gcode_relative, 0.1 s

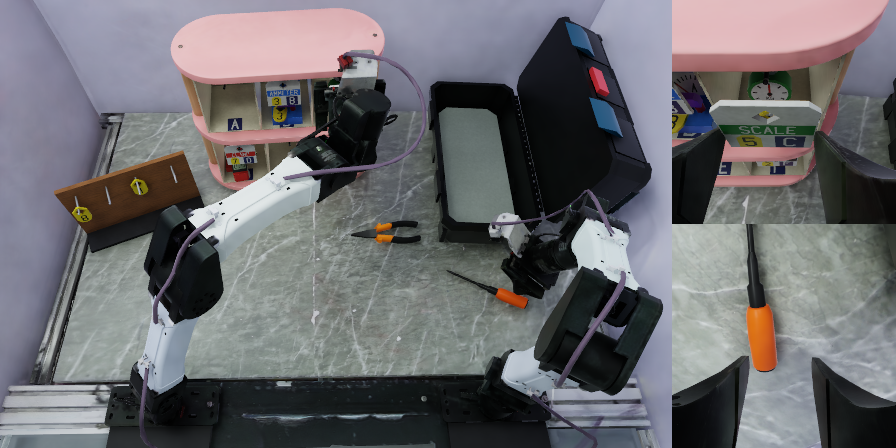R 227 -382 69, 25 34 -91, 86 -51 4, 44. L 476 -26 309, 98 8 -16, 8 -100 -1, 64. Camera -185 13 961, 52 -3 -85, -2 -100 2

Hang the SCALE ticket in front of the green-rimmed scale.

T1 G91 G1 X0.3 Y0.7 Z-0.1 A0.0 B0.0 C0.0 S43.8
T2 G91 G1 X0.0 Y0.0 Z0.0 A-0.1 B0.0 C-0.1 S23.4
